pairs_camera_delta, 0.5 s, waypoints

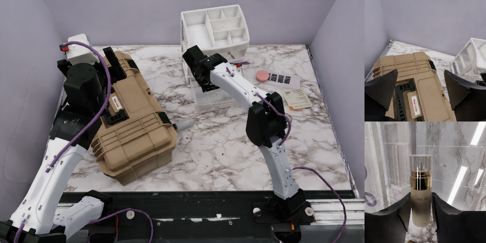R 108 -164 1061, 38 -9 92, 23 97 1, 34. L -231 -164 741, -17 -82 55, 96 -25 -7, 87. Camera 952, 0 -49 -87

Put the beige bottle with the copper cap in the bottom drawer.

R: position x=+6 y=+13 z=+51 rotation rx=+0.4 ry=+3.6 rz=+0.2 grip=-34 | L: position x=+0 y=+0 z=+0
